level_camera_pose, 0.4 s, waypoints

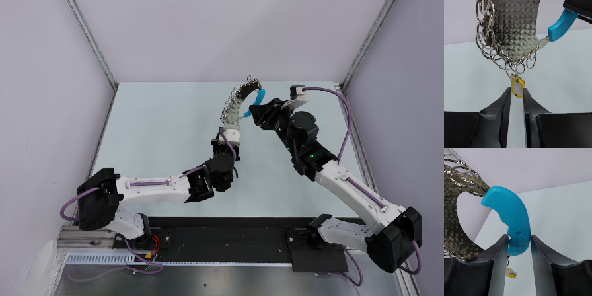R 102 619 523, -43 1 90, 77 53 35, 27. L 16 688 467, 15 1 99, 99 1 -15, 13. Camera 952, -1 85 52, 100 1 0
R526655381457501590577553535027 L504672367515501599599501485013

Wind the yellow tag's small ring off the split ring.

R525655381457502590577553535000 L505671369514501599599501486012
